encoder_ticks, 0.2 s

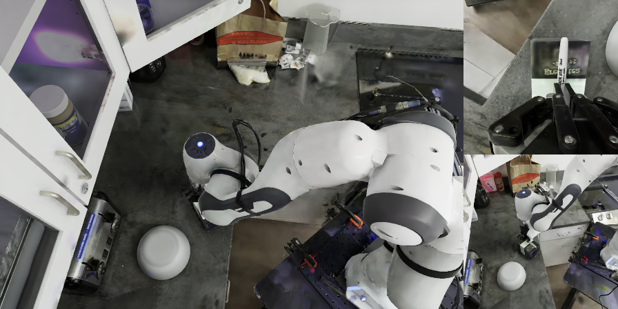R joints 25 14 1 -131 -2 145 36, 481 234 126, 0 0 -100, 18 98 0, 10. Camera 151 417 1152, 35 -29 -89, -64 -77 0
2336,2206,2054,563,2029,3698,2459,10

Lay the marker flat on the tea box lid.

2336,2236,2053,568,2028,3721,2462,0
